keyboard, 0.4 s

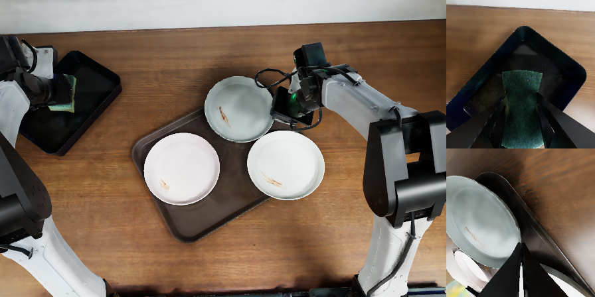R 132 756 381, -34 93 15, 91 37 -20, 3. L -405 704 426, -7 86 51, 99 1 13, 43. Camera 789, 0 93 36, 100 1 0

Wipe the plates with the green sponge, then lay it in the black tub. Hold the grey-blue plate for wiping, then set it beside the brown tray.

R> x3 L> d58 s1 e6 x5
